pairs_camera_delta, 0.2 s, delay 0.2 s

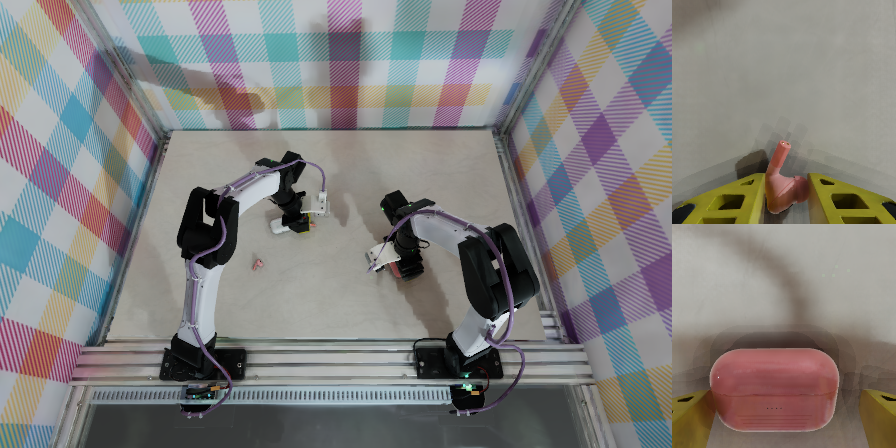R 174 103 998, 1 50 87, -35 -81 47, 71. L -85 2 1071, 36 53 77, 0 82 -57, 20. Camera 942, -1 -50 -87

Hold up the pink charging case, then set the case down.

R: position x=+3 y=+10 z=+3 rotation rx=-0.5 ry=+0.5 rz=+0.0 grip=-2 | L: position x=+0 y=+3 z=+0 rotation rx=+0.5 ry=+1.4 rz=+0.3 grip=-3
